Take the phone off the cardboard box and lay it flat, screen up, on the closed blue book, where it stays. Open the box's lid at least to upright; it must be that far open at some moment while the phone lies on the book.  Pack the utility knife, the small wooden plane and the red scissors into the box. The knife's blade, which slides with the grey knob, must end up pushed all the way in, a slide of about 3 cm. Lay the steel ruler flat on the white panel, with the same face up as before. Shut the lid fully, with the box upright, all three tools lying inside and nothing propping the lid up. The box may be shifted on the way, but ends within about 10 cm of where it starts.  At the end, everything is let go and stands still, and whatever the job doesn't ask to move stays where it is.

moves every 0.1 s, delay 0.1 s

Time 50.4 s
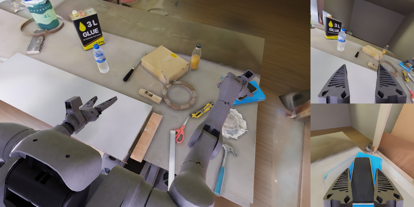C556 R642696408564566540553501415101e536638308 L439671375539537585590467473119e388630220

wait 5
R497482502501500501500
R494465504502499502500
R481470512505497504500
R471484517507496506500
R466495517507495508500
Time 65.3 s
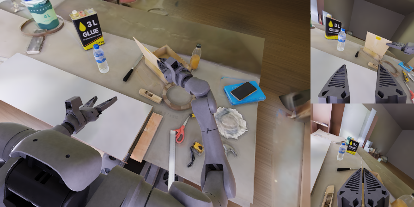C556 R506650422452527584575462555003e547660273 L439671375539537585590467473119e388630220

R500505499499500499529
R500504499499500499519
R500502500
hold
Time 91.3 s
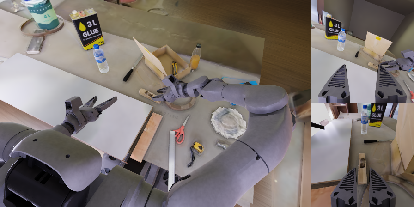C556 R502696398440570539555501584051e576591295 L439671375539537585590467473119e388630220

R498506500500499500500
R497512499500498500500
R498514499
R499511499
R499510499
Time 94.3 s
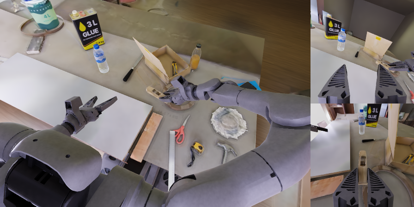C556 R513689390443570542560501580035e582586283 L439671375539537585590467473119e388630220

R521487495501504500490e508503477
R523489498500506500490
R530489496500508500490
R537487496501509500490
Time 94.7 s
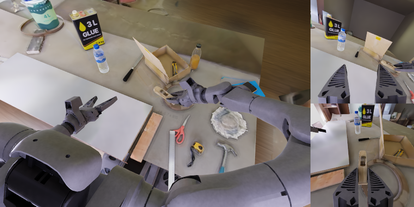C556 R524686387446571546567502575035e586586273 L439671375539537585590467473119e388630220

R522489500501505500490
R522491508501507499490
R530492512500510499490
R536492514500512500490
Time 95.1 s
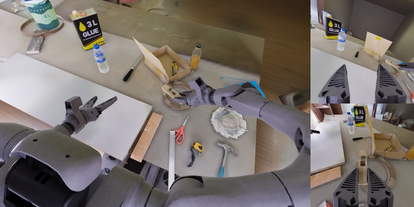C556 R534683387452571552574501567035e587585267 L439671375539537585590467473119e388630220

R524494510501508500490e501506493
R517495518500507499490e500506503
R517498527499510499490
R518501528499510499490
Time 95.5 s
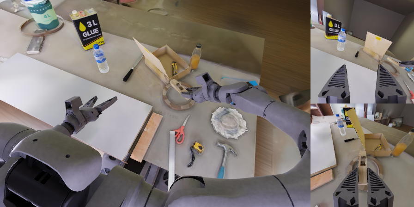C556 R544680394459571558582501557035e588586266 L439671375539537585590467473119e388630220

R504502529500506500490
R493501533500504500490
R488502531
R486503531499502499490
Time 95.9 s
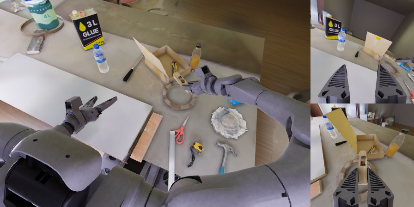C556 R545680406464571561587501550035e585587276 L439671375539537585590467473119e388630220

R485503532
R485503530500501500490e488512527
R485503530500502500490e487514526
R486507529
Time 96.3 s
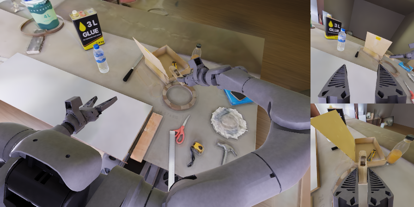C556 R539680419466571562588501547035e580589287 L439671375539537585590467473119e388630220

R485505529499502499490
R484503530
R483502532500501500490
R482502530500501501490
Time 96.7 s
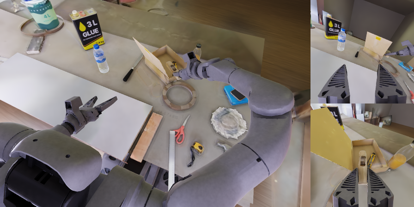C556 R534681432468571563589500545035e573593298 L439671375539537585590467473119e388630220

R482502530500502500490
R482502532
R482501531500501500490e468519526
R481508529499501501490
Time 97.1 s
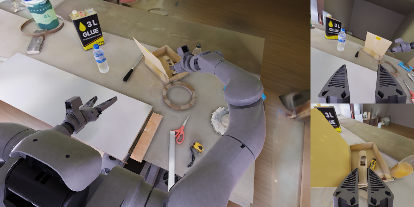C556 R528681445470571564590500543035e563598309 L439671375539537585590467473119e388630220

R483517524499502500490
R485513517
R488515507
R494518503
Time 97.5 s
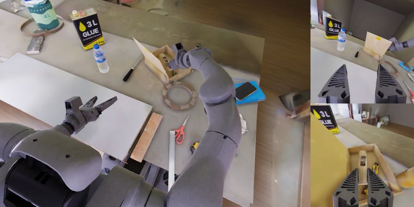C556 R523686453471571564591500541035e550606316 L439671375539537585590467473119e388630220

R494515502
R496513501
R497511500
R497509500
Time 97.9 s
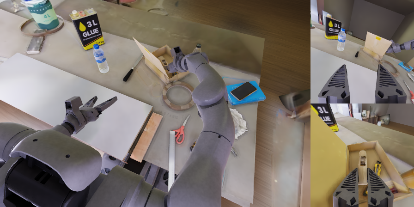C556 R522692453471572564591501541035e547611316 L439671375539537585590467473119e388630220

R497506501
R498505502
R499503501
R498503501
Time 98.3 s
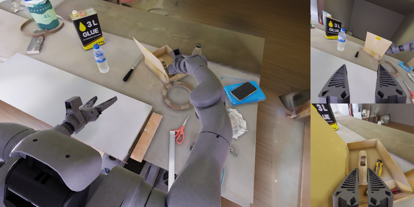C556 R522695453471572564591501541035e546613316 L439671375539537585590467473119e388630220

R499504501
R499504502
R499502502
R498501501
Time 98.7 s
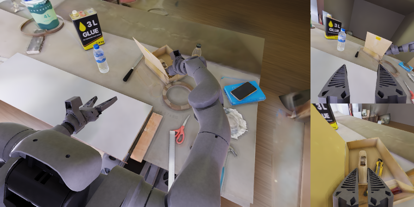C556 R522697453471572564591501541035e544614316 L439671375539537585590467473119e388630220

R499500501500500500514
R500499502500500500508e497503500
hold
hold
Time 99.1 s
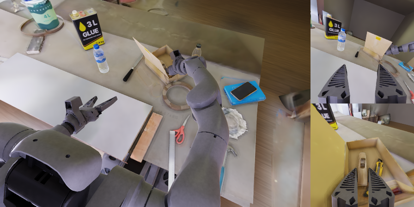C556 R522697453471572564591501541043e543615317 L439671375539537585590467473119e388630220

hold
hold
hold
hold
hold
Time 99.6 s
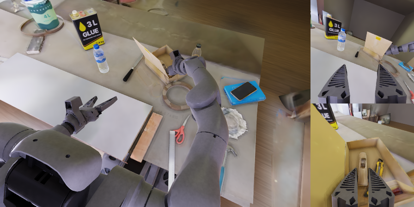C556 R521697453471572563591501541043e544614317 L439671375539537585590467473119e388630220

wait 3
R503486498
R507472496
R519469489 Le480497505
R526477481 Le474496507
R528481477
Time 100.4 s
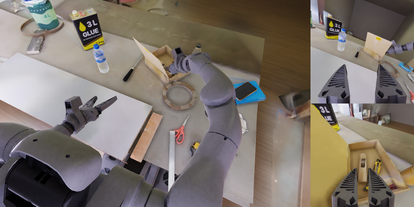C556 R524690449470572563591501542043e554607313 L439670376539536585590466473119e385630221

R528482477
R528483477 Le475495508
R529484476e530492472 Le469494510
R520488486e519498480
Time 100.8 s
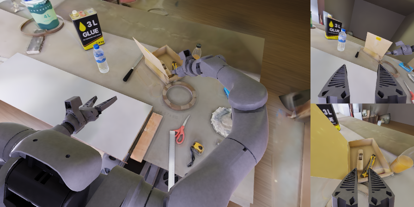C556 R533685438470572563591501542043e568600304 L439670376539536585590467473119e380629222

R519495480
R518495472499502500500
R523490470 Le478495509
R516491482499502500500 Le478495509
